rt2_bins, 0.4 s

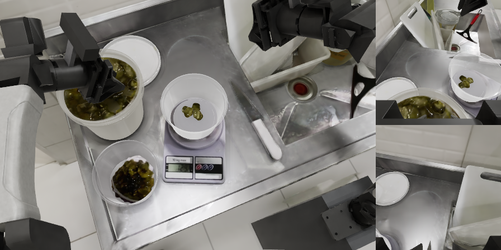R 440 -222 220, 78 21 -59, 25 -97 0, 46. L 456 120 199, 16 -84 -52, -98 -20 1, 36. Camera 84 99 764, 35 -14 -92, -38 -93 0

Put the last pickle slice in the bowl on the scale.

0 128 128 128 128 128 128 99 128 127 127 129 129 128 130
